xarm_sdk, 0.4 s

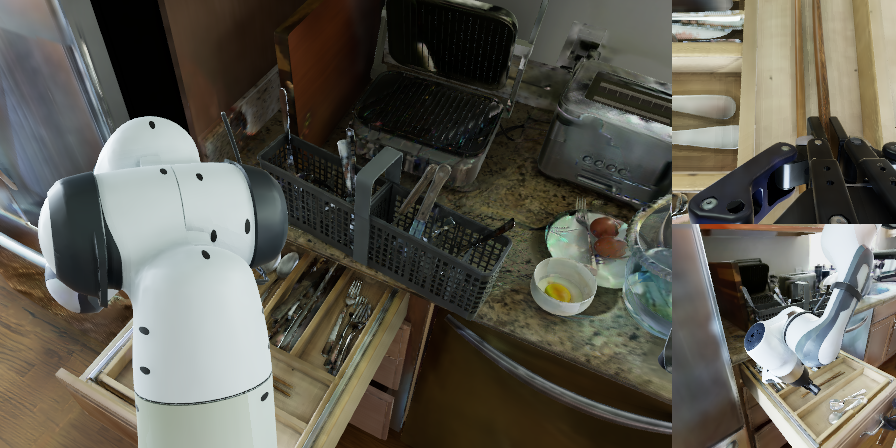R 393 263 -86, -13 -57 -81, -97 23 -1, 8. Camera -51 -112 866, 63 17 -75, 27 -96 0
arm.set_servo_cartesian([393.0, 263.4, -86.0, -179.5, -35.9, -103.4])
arm.set_gripper_position(82)

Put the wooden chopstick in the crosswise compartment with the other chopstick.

arm.set_servo_cartesian([392.7, 263.5, -84.8, -179.5, -35.9, -103.0])
arm.set_gripper_position(221)
